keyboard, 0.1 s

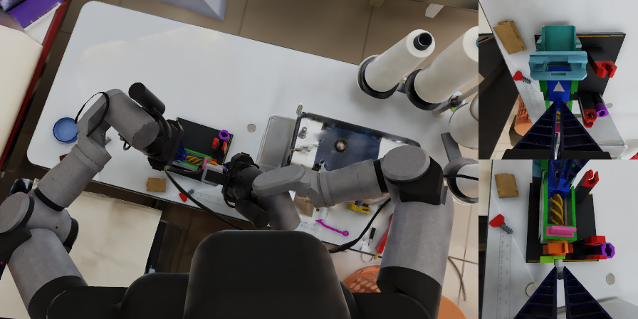R -40 1081 176, -47 80 37, 28 -27 92, 11. L -149 1047 206, 21 98 -6, 31 -1 95, 7. Camera 1159, 0 98 18, 100 0 0

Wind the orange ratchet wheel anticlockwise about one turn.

R> x11 L> x7
